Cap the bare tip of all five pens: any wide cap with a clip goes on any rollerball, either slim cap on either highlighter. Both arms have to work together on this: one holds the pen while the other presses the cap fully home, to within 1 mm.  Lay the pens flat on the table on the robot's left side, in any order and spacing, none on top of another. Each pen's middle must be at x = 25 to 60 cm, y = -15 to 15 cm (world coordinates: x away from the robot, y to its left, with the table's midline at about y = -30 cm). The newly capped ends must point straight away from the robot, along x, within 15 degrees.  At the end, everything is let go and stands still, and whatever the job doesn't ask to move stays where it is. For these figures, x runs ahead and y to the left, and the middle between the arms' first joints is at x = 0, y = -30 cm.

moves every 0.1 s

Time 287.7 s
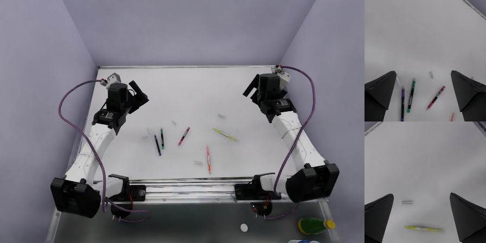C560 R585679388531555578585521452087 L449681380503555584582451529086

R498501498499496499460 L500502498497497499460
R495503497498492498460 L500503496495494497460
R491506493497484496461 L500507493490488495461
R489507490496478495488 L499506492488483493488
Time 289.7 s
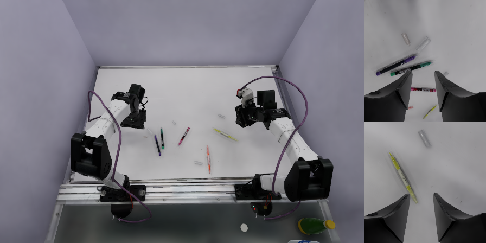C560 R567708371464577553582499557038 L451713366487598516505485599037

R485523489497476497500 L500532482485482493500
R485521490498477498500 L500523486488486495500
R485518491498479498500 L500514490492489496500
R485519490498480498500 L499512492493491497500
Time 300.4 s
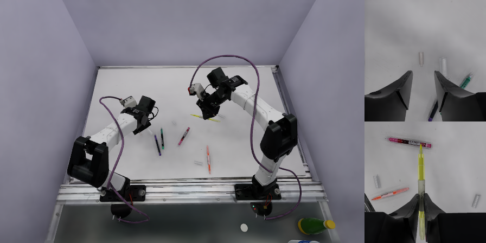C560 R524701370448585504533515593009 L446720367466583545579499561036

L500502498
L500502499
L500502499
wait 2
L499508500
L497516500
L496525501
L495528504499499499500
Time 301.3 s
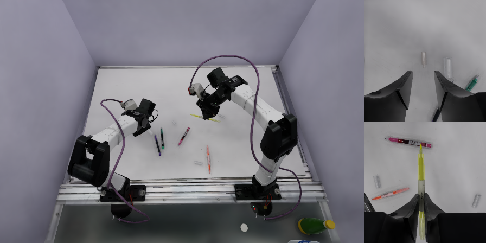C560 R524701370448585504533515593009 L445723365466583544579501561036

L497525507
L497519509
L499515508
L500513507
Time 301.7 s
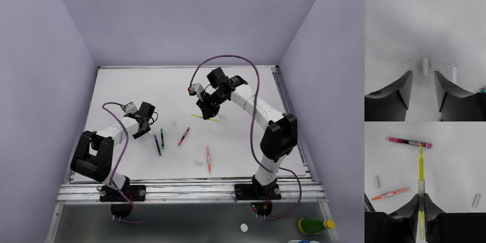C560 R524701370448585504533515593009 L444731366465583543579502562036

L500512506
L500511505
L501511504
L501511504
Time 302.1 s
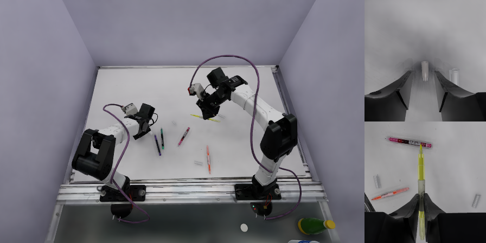C560 R524701370448585504533515593009 L443733366465583543579501562036

L501509503
L501507503
L501505503
L501504503
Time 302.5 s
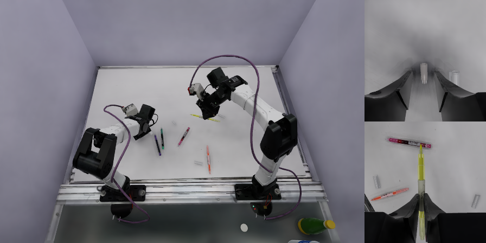C560 R524701370448585505533515593009 L443735367465583544579500562036

L501504502
L500504501
L500504500
L501503500
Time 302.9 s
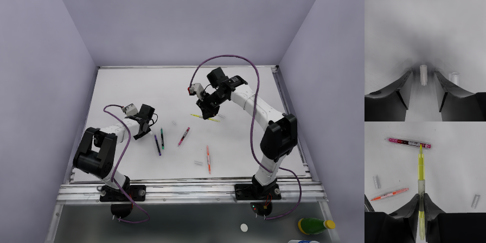C560 R524701370448585505532515593009 L443735368465583544579500562036

L502503499
L502502499
L501502499
L501502499
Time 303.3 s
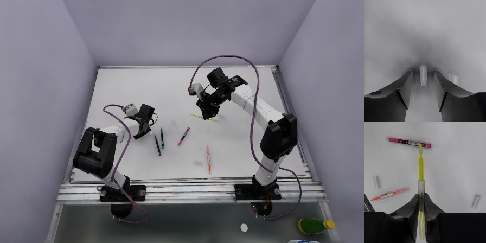C560 R524701370448585504532515593009 L443735368466583544579500561036

R499501499497498502493 L501502499499500499464
R498502497494496503493 L501502499499500499464
R497507495489492506493 L499500498499500500476
R497509494486489508493 L498497497499500501492
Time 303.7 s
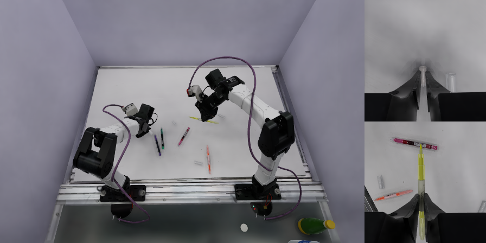C560 R522704369445584496528523593009 L444735368467583545579498561009

R498504495489489508493 L498485497499500501492
R501500496492491507493 L499473497499501502492
R502494496496494506493 L503465498500506503492
R502489498499496504493 L509457503504512504492
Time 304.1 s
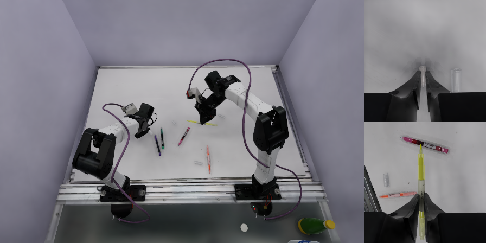C560 R521708367442580484520533592009 L443733366466584542580502560009

R503489501500498503493 L517456507507519504492
R504490502 L522460507508524506492
R504490503 L526464508508527507492
R505491503 L526465509509528507492
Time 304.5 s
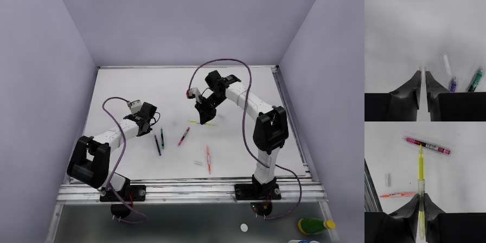C560 R521707367441579483519534592009 L447726366472582550590504544009

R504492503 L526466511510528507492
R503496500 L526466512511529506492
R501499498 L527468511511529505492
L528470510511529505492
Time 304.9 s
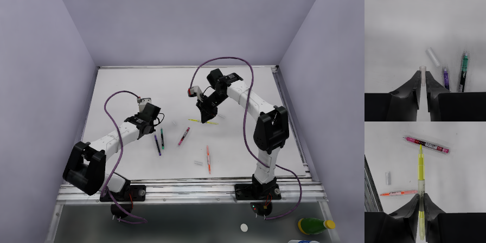C560 R522705368440579483518534592009 L454720367483578561598510516009

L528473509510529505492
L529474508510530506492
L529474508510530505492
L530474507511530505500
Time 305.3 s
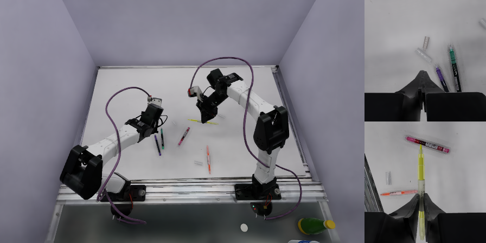C560 R522705367440579483518534592009 L461716368496575566598516489000

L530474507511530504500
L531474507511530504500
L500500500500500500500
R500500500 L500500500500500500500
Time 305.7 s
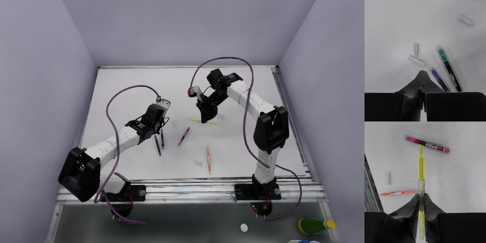C560 R522705367440579483518534592009 L466715368506573568593520470000

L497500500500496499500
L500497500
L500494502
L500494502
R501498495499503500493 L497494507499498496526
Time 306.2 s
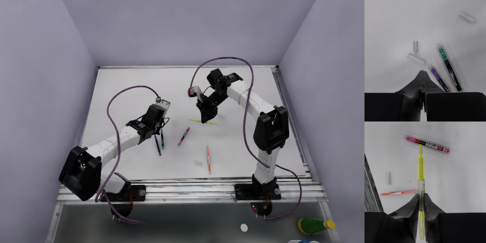C560 R522705367440579483518534592009 L465716368505574567593520470001

R502496489498507500493 L494494512496498494526
R503497484497510499493 L492497518494498491523
R503495483498511500493 L496496521494499489500
R501493487500511500493 L502494520495501489500
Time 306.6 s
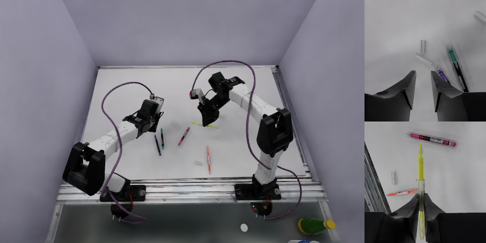C560 R524706363440578484525538589009 L460719371505580560596513475026

R500494490500510500493 L505492518496503490500
R499497492500508500493 L506491516498503491500
R499498494500506499493 L506490514499503492500
R499499495501505499493 L505491512500503493500
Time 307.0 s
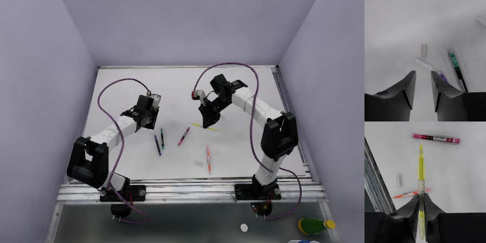C560 R524705361439578487531539586009 L459721374510583555597505474026

R499499496501504499493 L505491513500503494500
R500499496502504499493 L505491514501502494500
R501498497502503499493 L505490514501502495500
R501498498502502499493 L506488512502502496500
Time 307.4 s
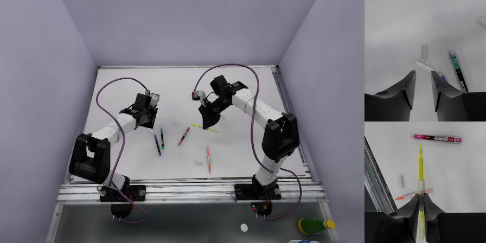C560 R523706360438578487533540585009 L458722375513584552597501474026

R500498499502502499493 L507487511503502497500
R500498499502501499493 L507486510504502497500
R500498499503501499493 L506486509504502497500
R501498499503501498493 L506486509504502498500
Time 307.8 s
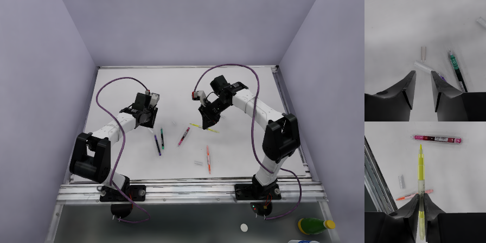C560 R523705360438578488534540585009 L459722375514585551596500473026

L505486509504502498500
L504487509504501498500
R501502501 L503491506503501499500
R501503501 L502495503
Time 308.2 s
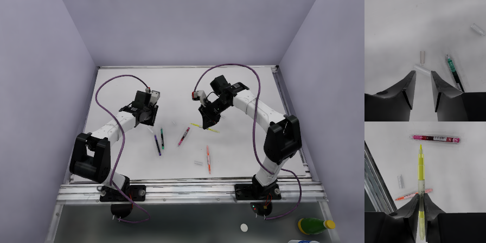C560 R523705360439579491535537586009 L460720377516583553596499472026

R501502500 L501497501
L501498501
L501498501
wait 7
L500505501
L500512502500501500500
L501522504500503500500
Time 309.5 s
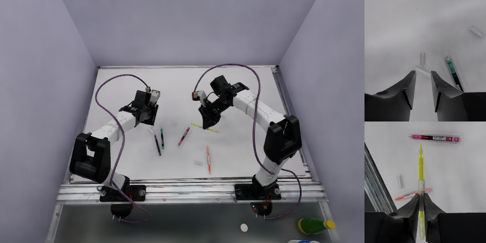C560 R523705360439579491536537586009 L460719378516582554596499472026

L501531503499504500500
L501539500497504500500
L499536496496503501500
L498531497496503500500
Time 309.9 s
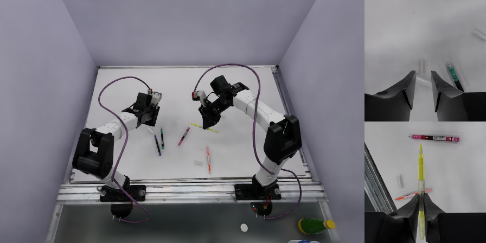C560 R523705360439579491536537586009 L461725380518582555595500469026

L499526498497502500500
L498527497497502500500
L498529494496502501500
L497526492496502501500
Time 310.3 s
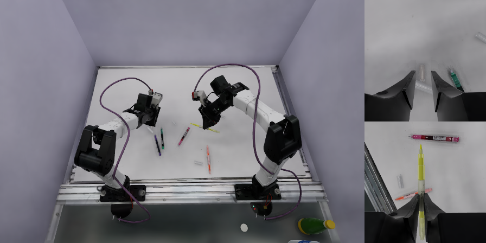C560 R523705360439579491536537586009 L461728382519581555594500467026

L497525492496501500500
L497525492496501500500
L497525491496500500500
L497524490495500501500
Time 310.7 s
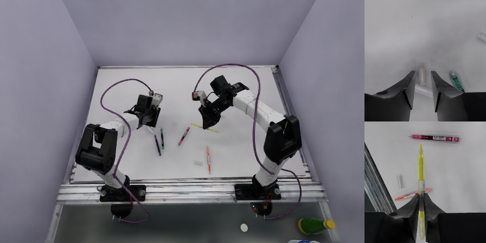C560 R523705360439579491536537586009 L461730382520581556594500467026

L497523490495500501500
L497521491495500501500
L497520490495500501500
L497519490495500501500
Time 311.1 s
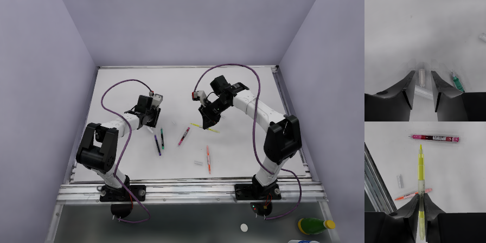C560 R523705360439579491536537586009 L462731382520581555594500467026

L497518490496500501500
L497518489496500501500
L496518489495500501500
L497517490495500501500
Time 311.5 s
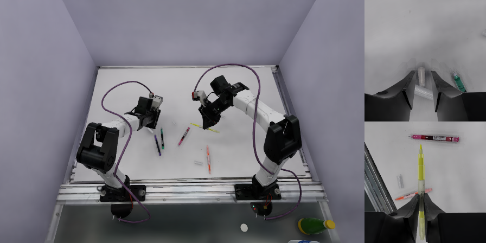C560 R523705360439579491536537586009 L461733381519582554594500467026

L498510494497500500500
L499504497
hold
hold
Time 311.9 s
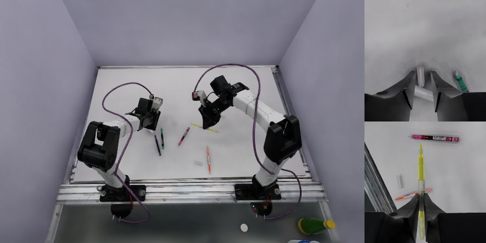C560 R523705360439579491536537586009 L461735380519583553594499467026

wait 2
L499500499
L498500499
L497499498
L496499498501499500500
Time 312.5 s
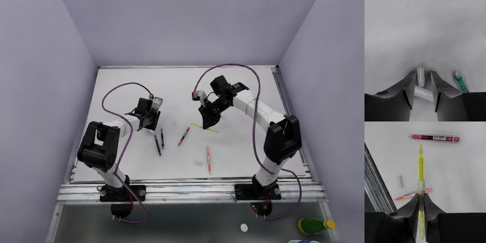C560 R523705360439579491536537586009 L461735380520583553594498466026

L496499498501499501474
L496499498500499501474
L497500499500499501483
L498500499500499501492
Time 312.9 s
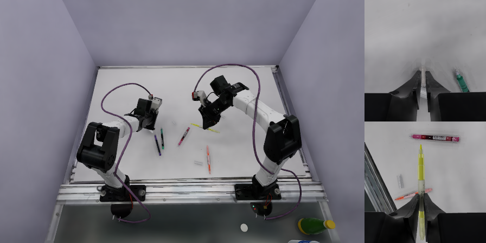C560 R524705360439579491536537586009 L460735380520582553594498467009

L498500499500500501492
L498500499500500501492
L498500499
L498500499
L498500499
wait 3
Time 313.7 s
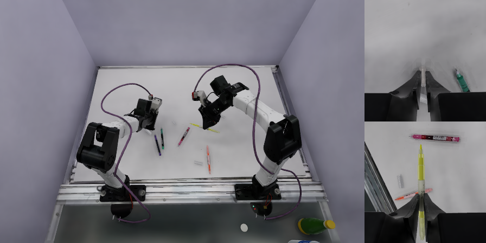C560 R523705360439579491536537586009 L460735380520582554594499466009

hold
hold
hold
hold
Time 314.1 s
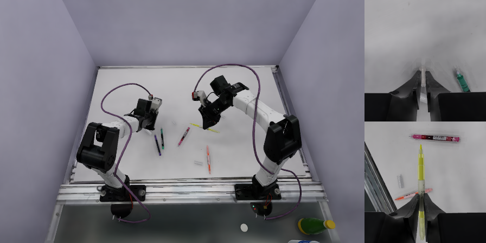C560 R523705360439579491536538586009 L460735379520582553594499466009

hold
L500498500
L500496500
L500493500
L500490501
L501490503
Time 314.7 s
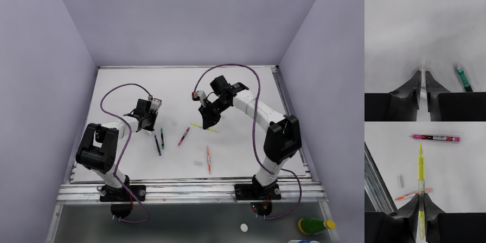C560 R523705360439579491536538586009 L459735378519584551594499466009

L502490506
L503490509503499499492
L504490510504499499492
L504490510504499499492
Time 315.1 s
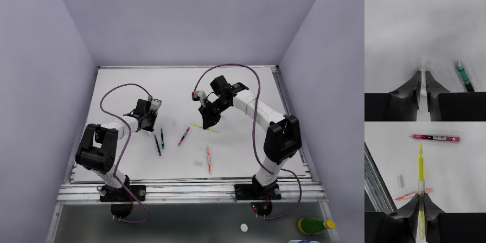C560 R523705360439579491536538586009 L459735377519584550594499467009

L504490510504500499492
L504491509503500499492
L504494506
L502498503
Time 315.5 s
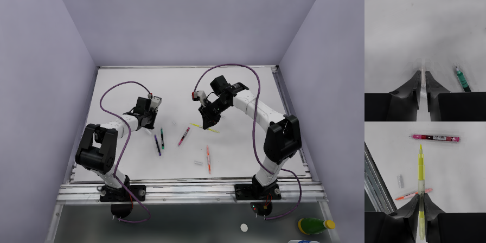C560 R523705360439579491535538586009 L460733380519583553594499467009

L501501500
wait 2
R498498504497499502493 L500497499
R496495508494497504493 L500493499
R494493513491496507493 L500480499
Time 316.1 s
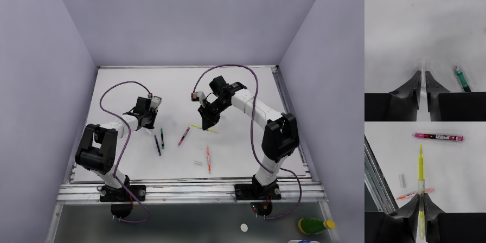C560 R523706360439578485534542584009 L460732380519583553594499467009

R492488518491495509493 L500468500
R495487514494496508493 L504460499501504500492
R497487506497497506493 L507460495501508501492
R498489499499498504493 L513470489500515502492
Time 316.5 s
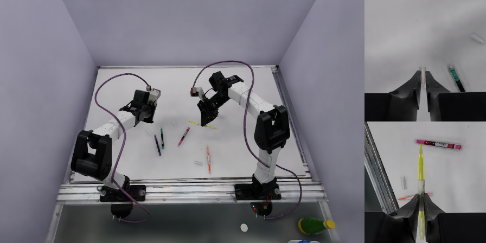C560 R521706364436573478529550582009 L460719382521579557594501466009

R498488500500499504493 L519478485501522504492
R498489502501499503493 L525483484501528505492
R499490503502499503493 L528484485502531505492
R499491504 L529483488504532504492
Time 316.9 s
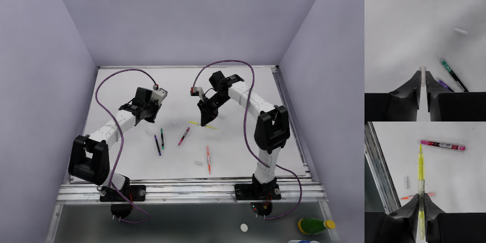C560 R521704363434572477527551582009 L466712380529579555584506447009

R500495503 L530482489505533503492
R500497502 L530484488505533503492
R500498501 L531484488505534503492
L531486488506534503492
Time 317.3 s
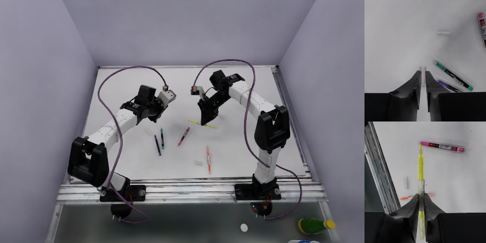C560 R521703364434571477526551582009 L473707378540577550567513427009

L531488487506534503492
L531491486505534503492
L532492486505534503492
L532494487505534503492
